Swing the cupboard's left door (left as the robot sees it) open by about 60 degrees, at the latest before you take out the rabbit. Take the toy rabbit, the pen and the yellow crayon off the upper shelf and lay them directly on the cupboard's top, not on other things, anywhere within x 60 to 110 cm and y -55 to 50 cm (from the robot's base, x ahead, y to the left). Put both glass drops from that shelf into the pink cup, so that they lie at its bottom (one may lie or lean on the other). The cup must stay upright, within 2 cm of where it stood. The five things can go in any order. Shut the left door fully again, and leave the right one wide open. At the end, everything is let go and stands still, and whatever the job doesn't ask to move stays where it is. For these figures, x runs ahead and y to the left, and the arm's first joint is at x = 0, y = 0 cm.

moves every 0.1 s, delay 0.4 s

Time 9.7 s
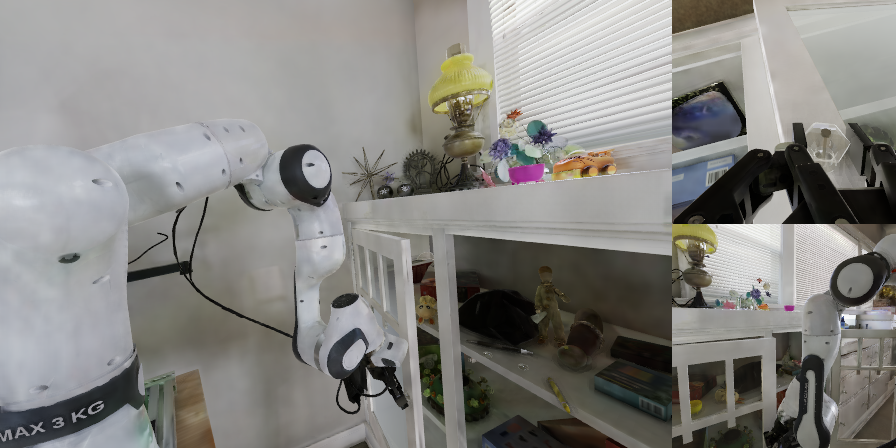C503 R532632423536591521483484597036e474482386

R463500500500506500490
R469500501500505500490
R474500501500504500490
R477500502500503500490
R479500502
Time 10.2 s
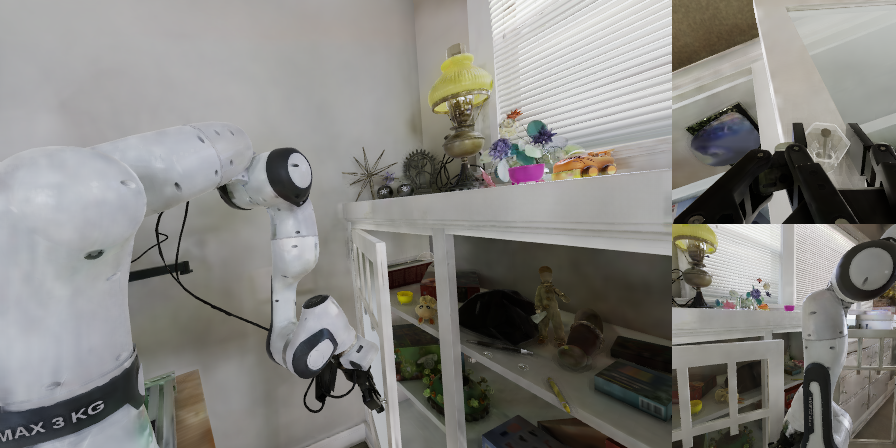C503 R516633422538591516495484599036e464480393

R480500502500502500490
R481500502500502500490
R481500502
R481500502500502499490
R484500501
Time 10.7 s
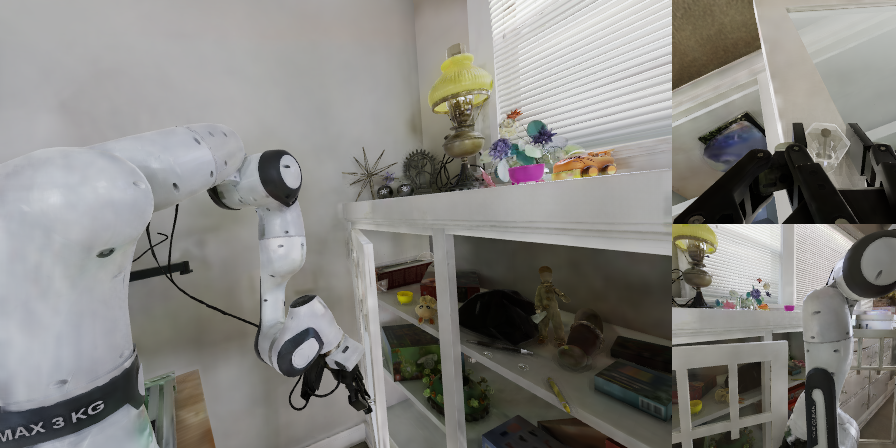C503 R510633422539591514501485599035e458480396

R487500501
R490500501
R493500501
R493500501
R493500501
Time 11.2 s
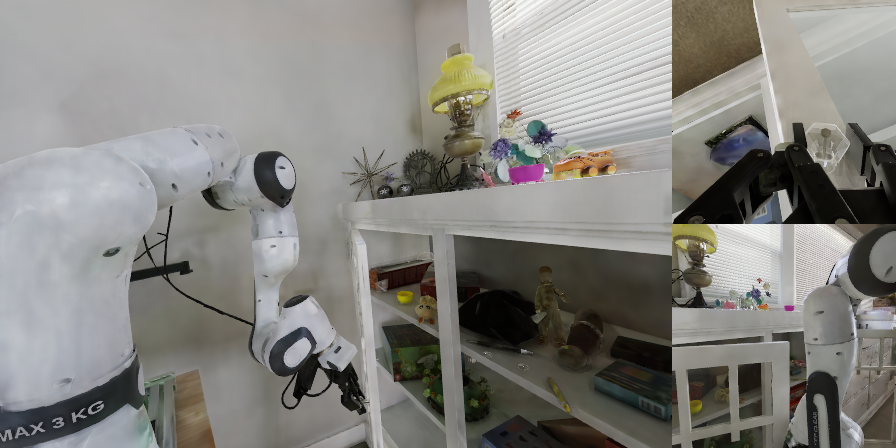C503 R506633422539591513504484599035e454480398

R493500501
R493500501
R493500501
R493500501
R493500501
R493500501
R493500501
R493500501
R493500501500499500525
R493500501500499500525
R493500501500499500525
R497498500500499499517
R501496499500500498508
R503495498
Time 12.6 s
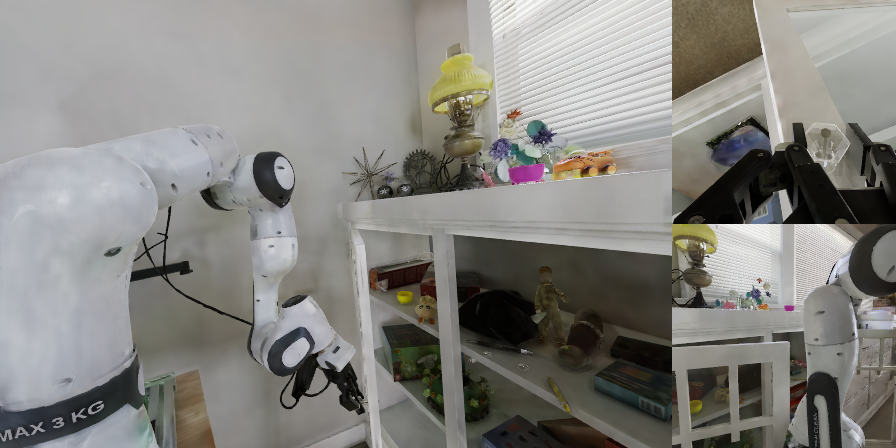C503 R505633422539591512505485599039e453480398

R504495498
R505495497
R504496497
R502497498
R500498499
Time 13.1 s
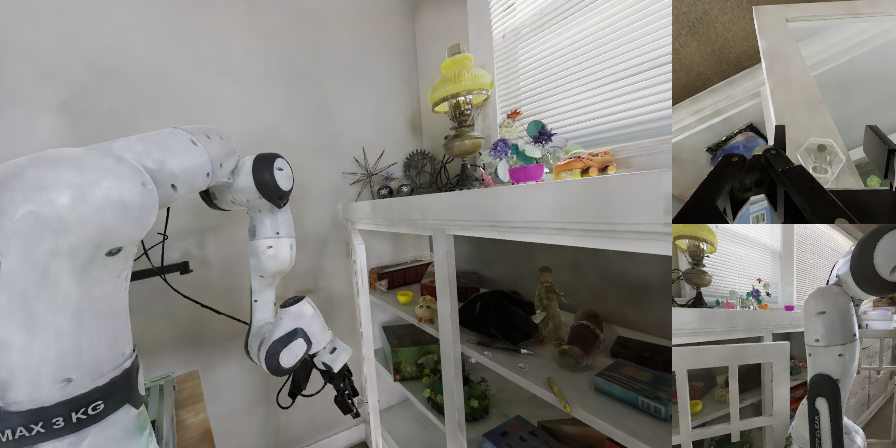C503 R503634423538592513504485599061e453480398

hold
R494489498
R489479496
R481460491499499501500
R473443486499498503500
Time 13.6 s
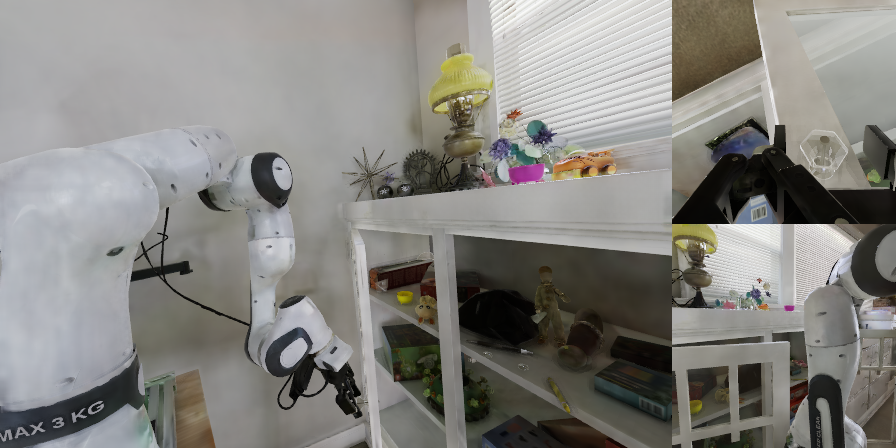C503 R504633422539591512504485599061e452480399

R473431476497495508500
R475425467495492511500
R480423458492488515500
R483425452491485519500
R489424450490484520500
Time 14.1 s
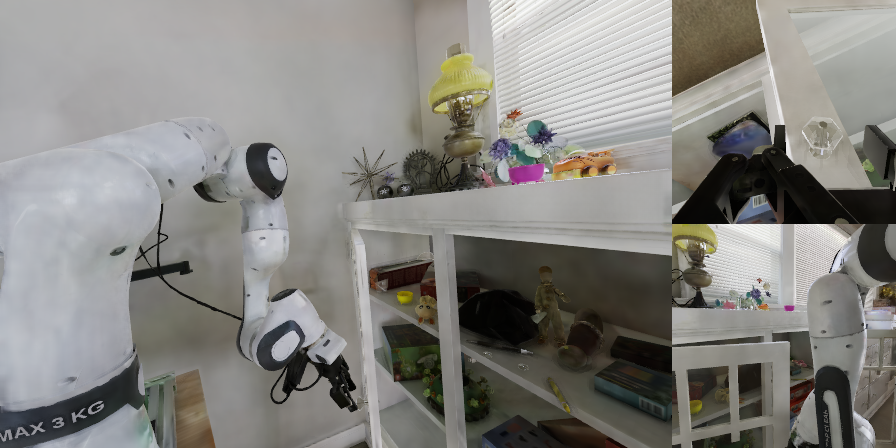C503 R500625420541590513503485599061e450472397

R493422450491483519500
R500421454492483517500
R504420460494483515500
R513422467495484512500
R521423472496485510500
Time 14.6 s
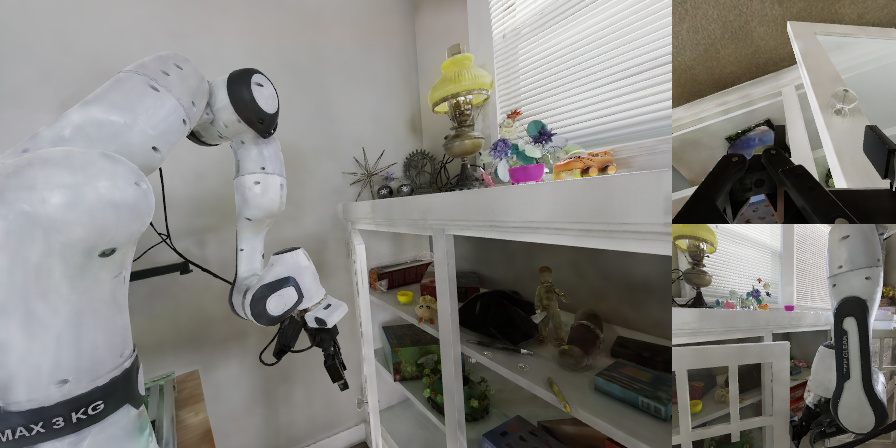C503 R497602406526596508494494600061e451443382

R530427479498486508500
R536431485499487506500
R543435491499488504500
R551438493499489502500
R556439496498490501500
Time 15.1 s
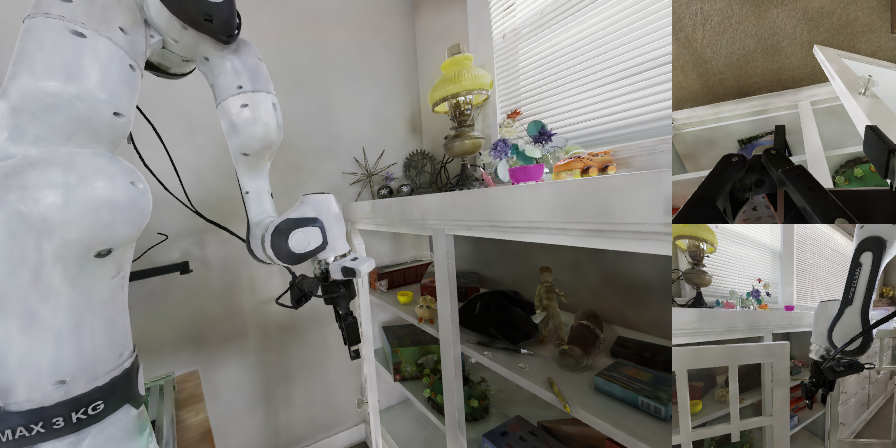C503 R504576392511599502480500598061e446419356

R559439498498490500500
R555441511498491500500
R550443523497492500500
R535454534497493500500
R524466540497494500500
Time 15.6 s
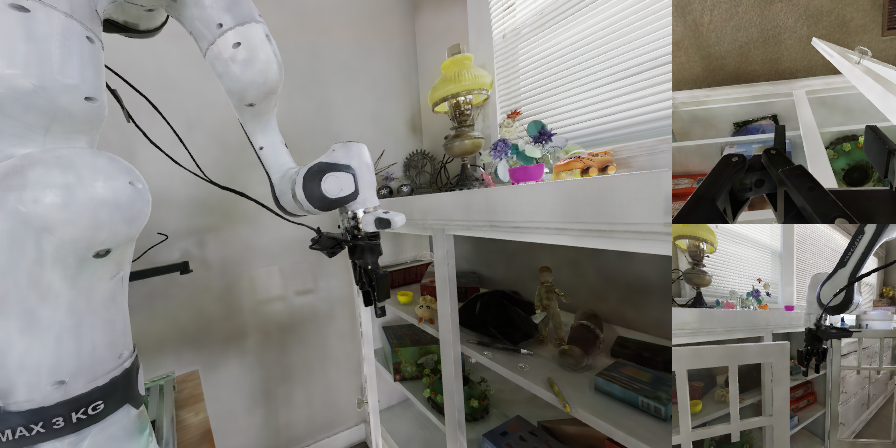C503 R518554391507600504471498596061e441412340

R515477543496495500500
R511488531496497501500
R505491532496498501500
R500491534497498501500
R496489538497499501500
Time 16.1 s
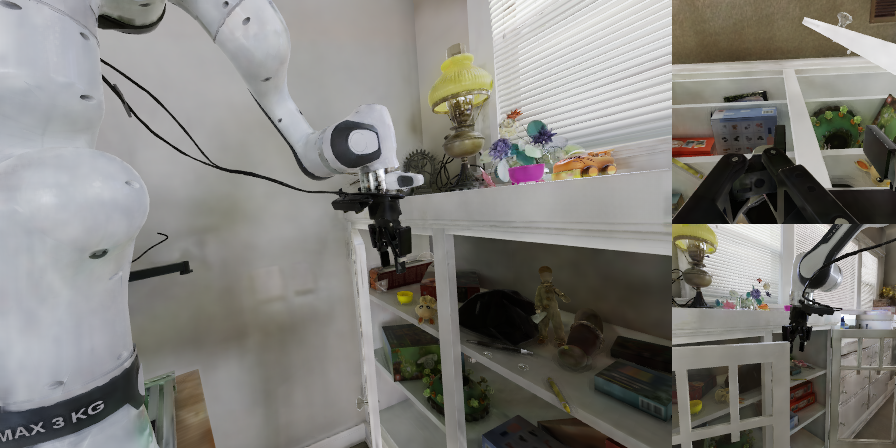C503 R530536402507600506465497594061e441412339

R484490533497498501500
R474492524498497501500
R472494514498497500500
R466494504497497500500
R460493498497496499500
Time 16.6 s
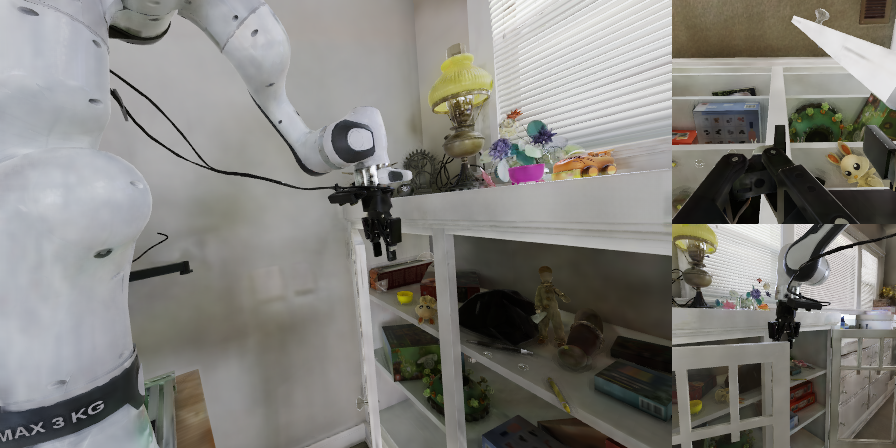C503 R527533415507600505463498593061e441413343

R460492495498495499500
R457492494499495499500
R456492494499494499500
R462492494499494498500
R461492497499494498500
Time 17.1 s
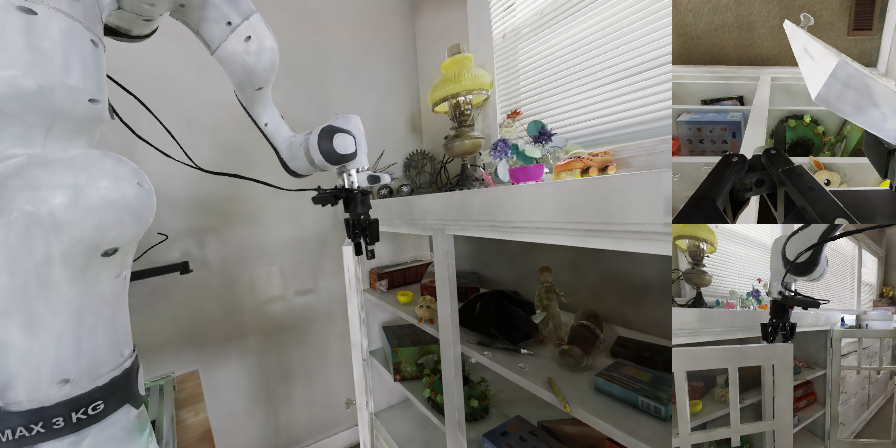C503 R515533422505600504460499592060e439412343

R460492499500494497500
R464492500500495497500
R463493502500494497500
R462493504500494497500
R467493505500494496500
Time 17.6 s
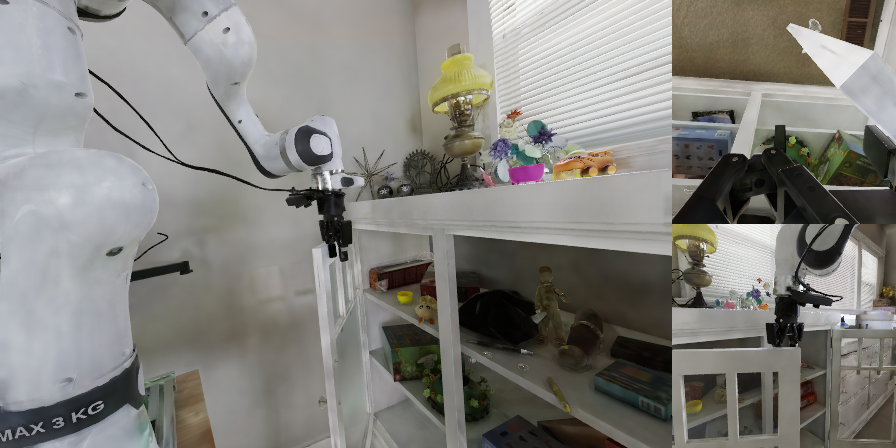C503 R498533423503600503455499589060e434410336

R466493507500494496500
R465493509500494496500
R470493509500495497500
R468493512501495497500
R470493513501495497500
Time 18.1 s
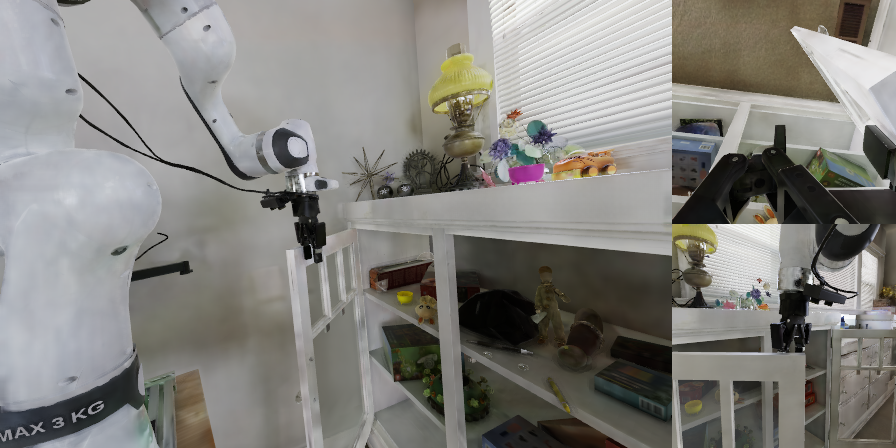C503 R481532425503600503450499586060e430409332

R473493513501495497500
R482494510501496497500
R486494509501497497500
R490494508501497497500
R491494508501498497500
